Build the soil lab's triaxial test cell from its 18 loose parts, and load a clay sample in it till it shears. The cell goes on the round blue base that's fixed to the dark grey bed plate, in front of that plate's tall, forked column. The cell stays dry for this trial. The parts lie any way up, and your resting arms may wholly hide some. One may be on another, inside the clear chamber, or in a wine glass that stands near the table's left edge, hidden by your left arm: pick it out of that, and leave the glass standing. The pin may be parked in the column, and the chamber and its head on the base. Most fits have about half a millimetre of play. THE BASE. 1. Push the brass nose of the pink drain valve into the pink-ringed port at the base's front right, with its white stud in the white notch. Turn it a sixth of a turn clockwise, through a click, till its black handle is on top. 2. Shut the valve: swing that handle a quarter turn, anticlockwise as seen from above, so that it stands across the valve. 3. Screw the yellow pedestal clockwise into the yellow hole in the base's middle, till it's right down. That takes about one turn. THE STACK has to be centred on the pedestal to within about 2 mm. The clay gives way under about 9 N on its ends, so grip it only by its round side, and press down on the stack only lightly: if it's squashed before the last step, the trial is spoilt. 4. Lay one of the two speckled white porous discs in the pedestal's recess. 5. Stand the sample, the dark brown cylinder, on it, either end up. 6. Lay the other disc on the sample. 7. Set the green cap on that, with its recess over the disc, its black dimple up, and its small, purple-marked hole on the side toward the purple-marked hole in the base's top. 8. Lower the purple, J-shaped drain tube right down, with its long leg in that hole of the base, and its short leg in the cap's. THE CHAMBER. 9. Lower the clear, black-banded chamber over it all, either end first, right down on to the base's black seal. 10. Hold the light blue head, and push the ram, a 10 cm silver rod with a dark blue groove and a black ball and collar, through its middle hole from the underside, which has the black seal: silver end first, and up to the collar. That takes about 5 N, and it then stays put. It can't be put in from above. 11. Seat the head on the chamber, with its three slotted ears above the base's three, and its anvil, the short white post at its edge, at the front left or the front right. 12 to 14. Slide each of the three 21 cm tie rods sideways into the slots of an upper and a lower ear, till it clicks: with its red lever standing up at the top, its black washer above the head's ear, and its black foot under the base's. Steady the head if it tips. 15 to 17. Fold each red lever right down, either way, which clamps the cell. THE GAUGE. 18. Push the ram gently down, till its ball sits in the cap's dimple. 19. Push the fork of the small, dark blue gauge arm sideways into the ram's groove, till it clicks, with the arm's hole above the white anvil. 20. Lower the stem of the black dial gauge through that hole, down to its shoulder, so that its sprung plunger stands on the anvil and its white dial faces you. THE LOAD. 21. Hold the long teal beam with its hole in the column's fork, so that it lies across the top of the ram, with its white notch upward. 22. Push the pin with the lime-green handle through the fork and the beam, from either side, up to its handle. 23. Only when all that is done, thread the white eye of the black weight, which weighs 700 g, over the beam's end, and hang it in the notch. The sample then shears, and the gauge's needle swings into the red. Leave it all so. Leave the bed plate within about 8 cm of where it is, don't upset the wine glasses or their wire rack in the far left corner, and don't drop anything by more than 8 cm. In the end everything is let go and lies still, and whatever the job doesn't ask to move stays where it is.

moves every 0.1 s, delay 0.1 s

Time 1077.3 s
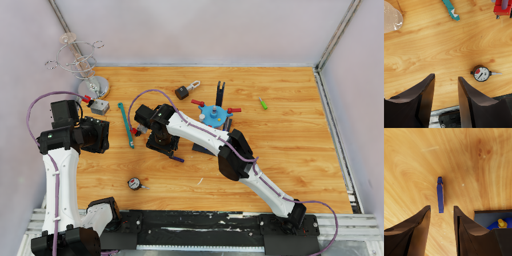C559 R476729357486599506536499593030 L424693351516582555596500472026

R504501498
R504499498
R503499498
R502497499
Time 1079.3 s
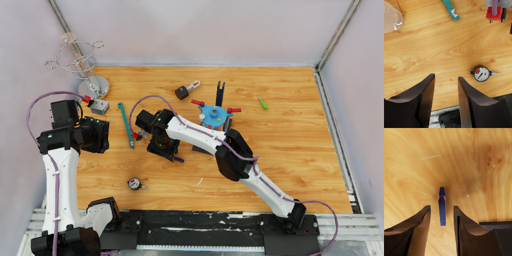C559 R476735356486599505536500593030 L424693351516582555596500472026

R496517500
R496517500
R497517499
R497516499
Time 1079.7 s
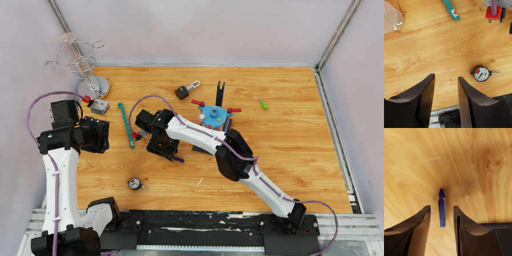C559 R476735356486599506536500593030 L424693351516582555596500472026

R499515499
R500511499
R500505500
hold
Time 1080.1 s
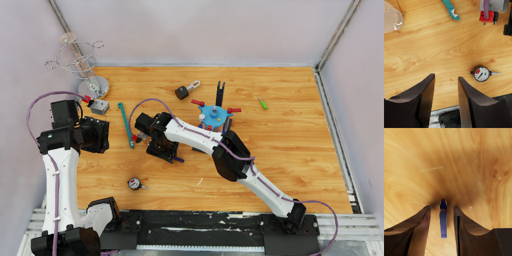C559 R475739355487599505535500594030 L424693351516582555596500472026

hold
R500499501500500501471
R500499501500500501471
R500499500500500500481
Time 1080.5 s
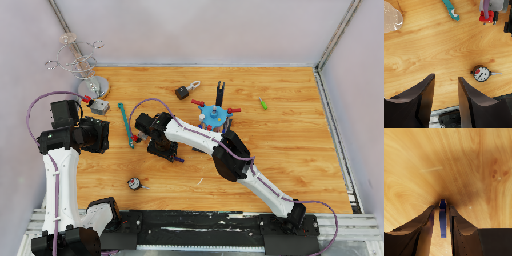C559 R475739356487599505535500594008 L424693351516582555596500472026

R501499499499500500493
R501499499499500500493
R500499500499500500493
hold
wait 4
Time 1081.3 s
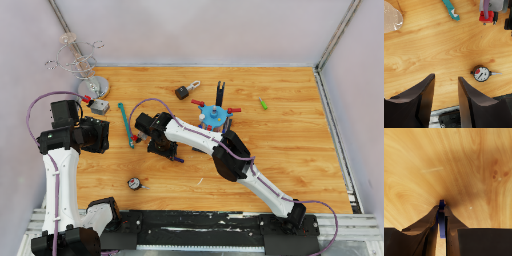C559 R475739355487599504535501594008 L424693351516582555596500472026

hold
hold
hold
R506497497500501497493 L500500500500500500511
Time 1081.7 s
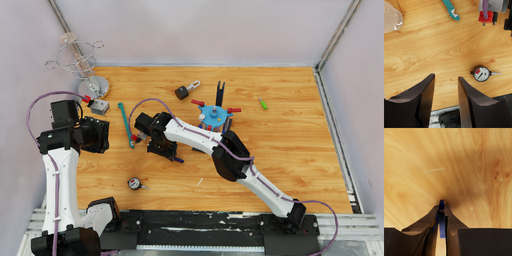C559 R475739355487599504535501594008 L424693351516582555596500472026

R512494494499502495493 L500500500500500500511
R500485502503505500493 L500500500500500500509
R486475511508508506493
R477461517513514514493
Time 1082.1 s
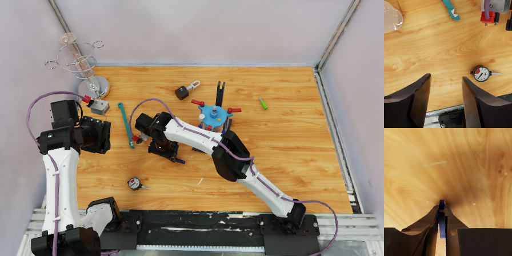C559 R475738354488599503538502593008 L424693351516582555596500472036

R474453519515519518493
R480445519515526521493
R483429521517531526493
R486419522518533530493
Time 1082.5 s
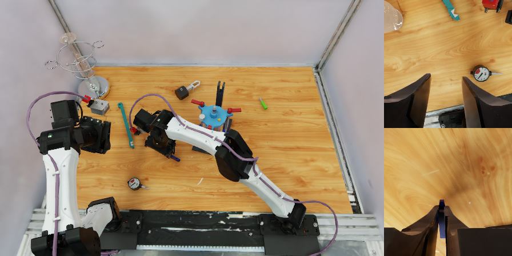C559 R471732357479597514554500584008 L424693351516582555596500472036

R488416523518534532493
R490419524516534533493
R492425524515533533493
R495429523513533533493
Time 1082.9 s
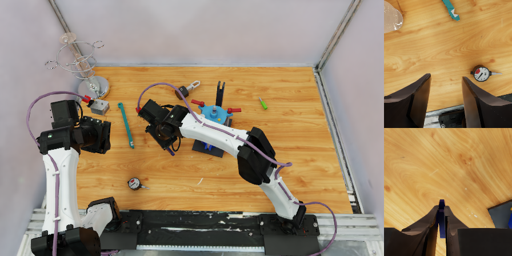C559 R470712359462587533575508566008 L424693351516582555596500472036

R498429523512532534493
R500425524512532536493 L507498498500502496500
R502421525512531537493 L515496496500504493500
R504419526511531538493 L524488496502507489500
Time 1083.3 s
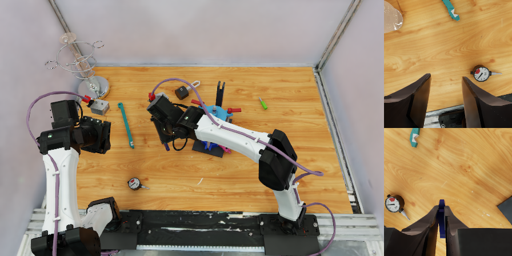C559 R470699361453574548585524546008 L424693351517582555596499471036

R507419527511530539493 L530481498505509486500
R510420527510529539493 L537468503510512484500
R513422526509527539493 L543460507513514482500
R515420525509526540493 L549452511515517480500
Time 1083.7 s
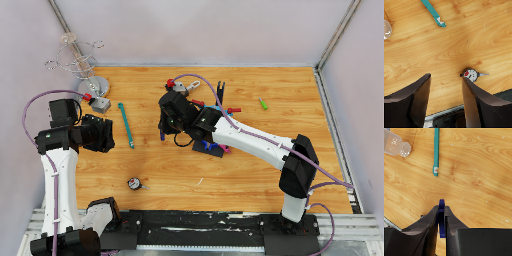C559 R472683365447557563583548528008 L431686352530576558593491463036

R518420524509524540493 L551447513516518479500
R520421519507520538493 L553447513514519478500
R521422516506515537493 L553449513512520478500
R527431514505511530493 L554451512509519478500
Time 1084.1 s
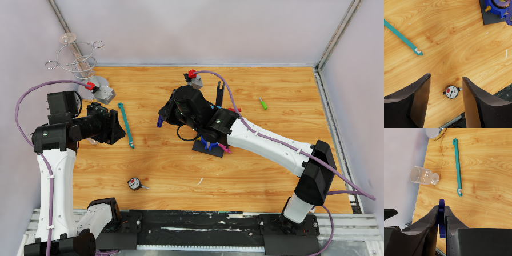C559 R475668368444539573570570516008 L445672355552561560583482447036

R532441513504508523493 L554452511507519479500
R534454511505505516493 L553455515506514483500
R534465510507503511493 L550458520505510486500
R531480508506504506493 L548464521504507489500
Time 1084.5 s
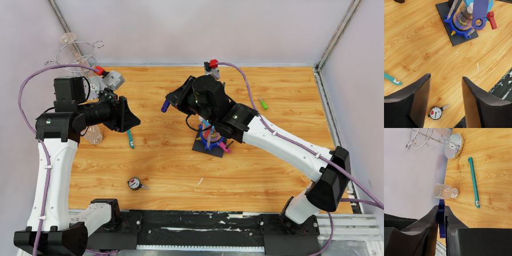C559 R484657373444530578560579512008 L460660359570549552569473433036

R528489507505506504493 L546468522504504491500
R519489505505505503493 L539477521503501494500
R513487503505504504493 L533483519503499496500
R510482502506503504493 L523492510501500498500
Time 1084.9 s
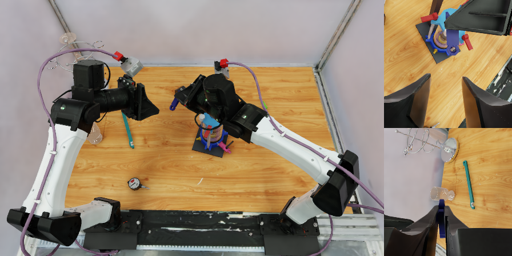C559 R488659374446531578561579510008 L474654363576545547563470428036

R509482502506503505493 L517499502499502499500
R509482502506503505493 L510499500
R510482502506503505493 L506497500
R509482502505502504493 L503496501
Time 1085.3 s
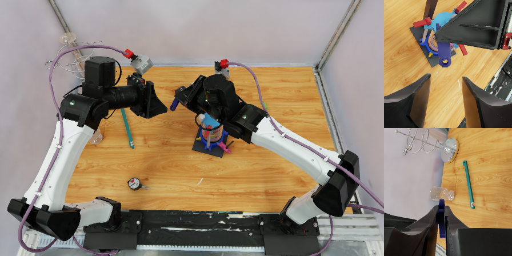C559 R489658373446530579560579511008 L478655363577546545561469428036

R507483503505502504493 L502496502
R503490504503502502493 L502496501
R500498503 L503496501
R499504502 L502496501
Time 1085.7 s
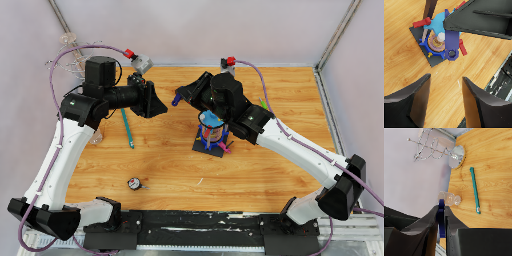C559 R491653374446524581557581513008 L478655363577546545561468428036

R499505501 L502497502
R498505501 L501497502
R498505500 L501498502
R498505500
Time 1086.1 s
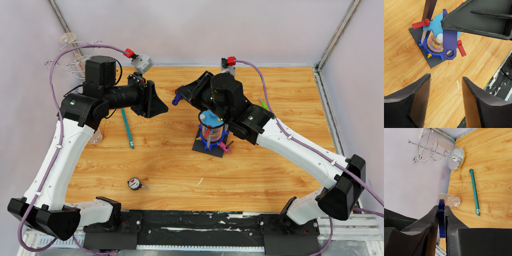C559 R491653374447524581557581513008 L478654363577545545561468428036

R498505500
R498505500
R498504500
R499503500
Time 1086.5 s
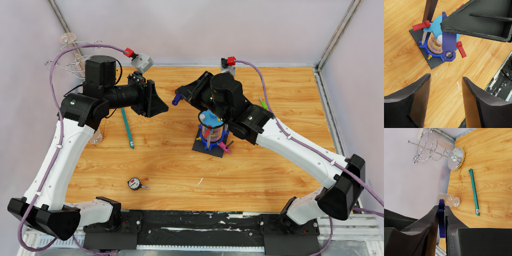C559 R491654374447525581557581513008 L478654364577545546561469427036

R499502499
hold
hold
hold
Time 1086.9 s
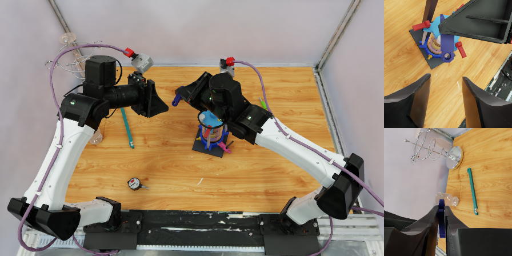C559 R491655374447526581558580512008 L478654364577545546561469427036

R500498500
R500498500
R500498500
R500497500
R500497499
R499497499
R500497499 L506501508502498499500
R500498500 L512501515503497498500
R500498500 L518506518502498498500
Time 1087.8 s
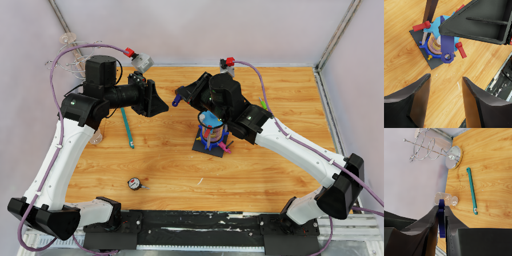C559 R491655374447526581558580512008 L480653364577543547561470427036

R500498500 L520513518
R500498500 L517520512497499501500
R500498500 L514523506496500502500
L507517503496500501500
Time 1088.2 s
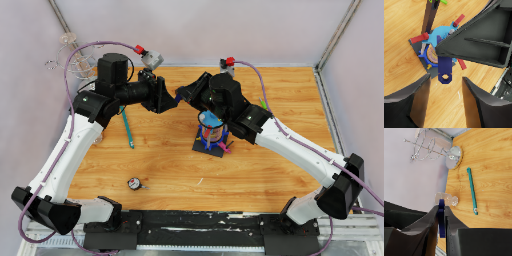C559 R491655374447526581558580512008 L486655368578543546561470427036

L503513502
L500510502
L499510501
L499510500
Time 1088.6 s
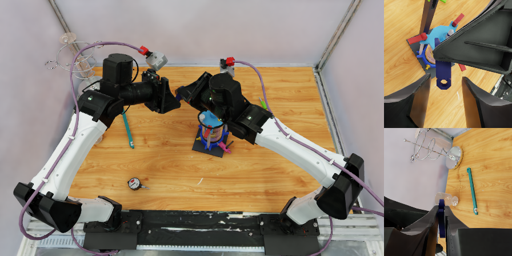C559 R491655374447526581558580512008 L487656368578543546560469427036

L499510500
L499509500
L499505500
L499502500
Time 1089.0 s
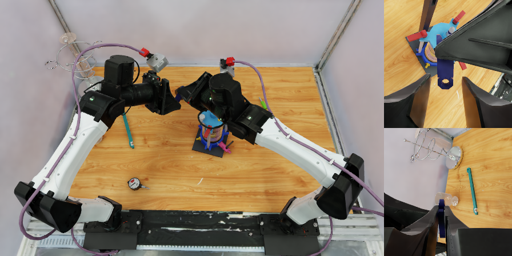C559 R491655374447526581558580512008 L487659368577545545561468427036

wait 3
L499498501
L497498502501499501500
L497498502
L497498501
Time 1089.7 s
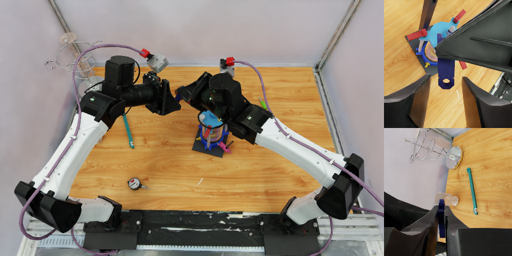C559 R491655374447526581558580512008 L487659368577545545561468428036

L498498501
L498498501
L498498500
L498498500
L498498500
L498498500
L499498500
L499498500
L499498500
L499498500
L499498500
L499498500
